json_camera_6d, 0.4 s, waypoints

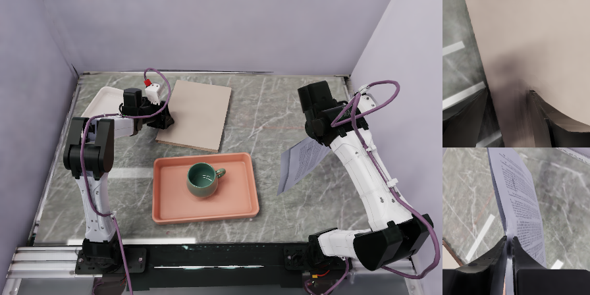R 291 -54 840, 54 -14 83, 54 82 -21, 8. L -210 -111 1159, 49 -27 83, 87 24 -43, 53. Camera 966, 2 -52 -85
{"right": {"position": [0.291, -0.054, 0.840], "rotation": [0.650, -0.557, -0.517, 0.537, 0.818, -0.205], "gripper": 0.008}, "left": {"position": [-0.210, -0.111, 1.159], "rotation": [0.082, -0.931, -0.356, 0.870, 0.241, -0.430], "gripper": 0.053}}

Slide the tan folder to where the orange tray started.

{"right": {"position": [0.291, -0.054, 0.840], "rotation": [0.650, -0.558, -0.516, 0.538, 0.818, -0.206], "gripper": 0.000}, "left": {"position": [-0.211, -0.106, 1.162], "rotation": [0.089, -0.940, -0.330, 0.873, 0.233, -0.429], "gripper": 0.054}}
